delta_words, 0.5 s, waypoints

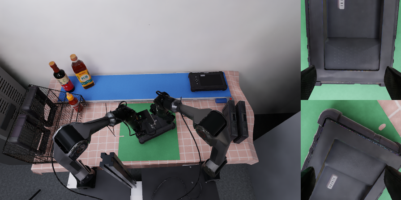R 46 892 422, 2 100 7, 80 3 -60, 83. L -76 891 359, 18 98 8, 44 0 -90, 83. Camera 965, -2 86 51, 100 2 0

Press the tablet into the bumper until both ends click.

R right 3 up 3 away 1 tipaway 1 cw 2 tipright 2 open 1 L right 0 tipaway 0 open 1
